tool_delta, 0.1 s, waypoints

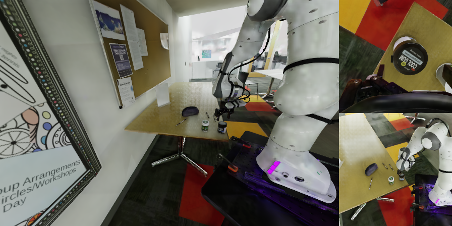R 389 479 773, 0 100 0, -97 0 -25, 90. Camera 590, -3 45 89, 100 7 0

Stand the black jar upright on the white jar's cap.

R505499543501500500499
